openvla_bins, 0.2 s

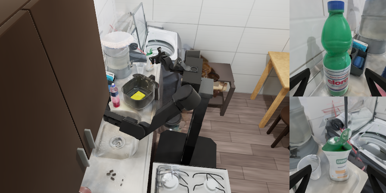R 86 -354 1908, -56 -36 75, 81 -42 41, 99. L -344 -11 1610, -39 -59 71, 92 -29 26, 99. Base. Camera 1470, 0 -69 -73

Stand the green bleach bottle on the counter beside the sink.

129 130 129 127 129 127 253 128 128 128 128 128 128 253 128 128 128
